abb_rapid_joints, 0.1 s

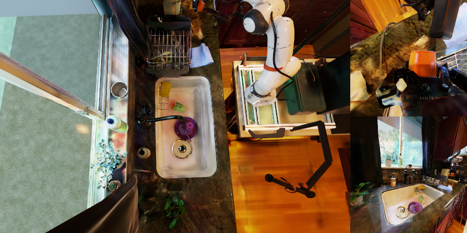R joints -54 36 0 -74 1 103 -32, 420 -558 188, -5 11 -99, 39 92 8, 68. Camera 569 446 1233, 0 -22 -98, -100 0 0
MoveAbsJ [-53.8,35.6,0.4,-73.8,1.0,103.4,-32.4], vmax, fine, tool0;
g_MoveTo 67.9;

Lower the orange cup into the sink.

MoveAbsJ [-50.8,38.4,1.7,-60.7,2.0,92.7,-30.1], vmax, fine, tool0;
g_MoveTo 27.5;
